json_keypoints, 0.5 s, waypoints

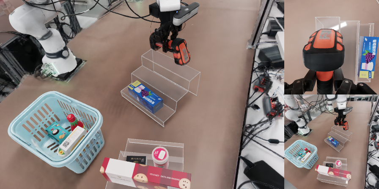R 642 62 246, 0 -1 -100, -36 -93 1, 32. Camera 883 -598 734, -36 57 -74, 90 41 -12
{"arm": {"points": [642.5, 62.7, 365.8, 651.7, 86.2, 245.7, 633.1, 37.5, 246.0]}}

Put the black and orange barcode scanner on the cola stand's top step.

{"arm": {"points": [643.6, 63.2, 345.5, 647.2, 72.0, 225.4, 640.0, 53.3, 225.5]}}
